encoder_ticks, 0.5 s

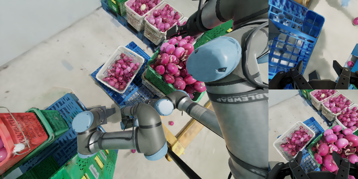R joints -72 -54 -112 -78 84 14, 371 -324 1056, 47 1 -88, 3 -100 0, 88. L joints -178 -157 -135 15 85 34, -146 -55 337, -12 9 -99, -85 51 15, 87. Camera 56 -33 1381, 19 -9 -98, -15 -99 7
1225,1433,775,1156,3001,2209,88,23,260,518,2221,3014,2431,87

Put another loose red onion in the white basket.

1225,1433,775,1156,3001,2209,88,-196,139,659,2268,2941,2437,88
